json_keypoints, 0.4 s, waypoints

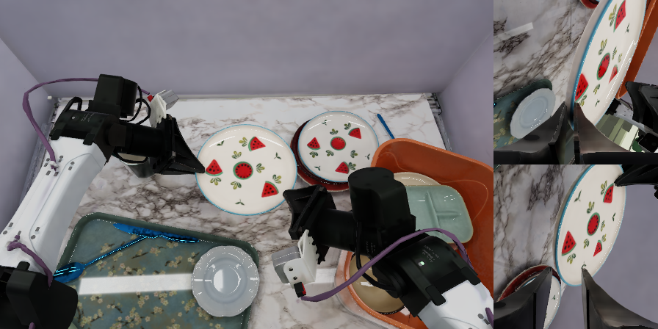R 356 -83 224, 35 75 -56, 45 39 80, 31. L 454 93 192, 15 -79 -59, 1 -60 80, 7. Camera 159 -2 772, 45 -1 -89, -1 -100 0
{"right": {"points": [314.1, -172.4, 291.5, 344.6, -92.7, 203.4, 367.8, -72.6, 244.4]}, "left": {"points": [435.0, 188.0, 263.1, 453.7, 85.2, 202.6, 453.3, 101.3, 181.1]}}

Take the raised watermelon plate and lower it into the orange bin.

{"right": {"points": [324.3, -160.7, 270.1, 351.3, -79.8, 182.0, 375.4, -59.9, 222.3]}, "left": {"points": [435.1, 188.0, 263.2, 453.7, 87.3, 199.9, 453.4, 99.3, 183.9]}}
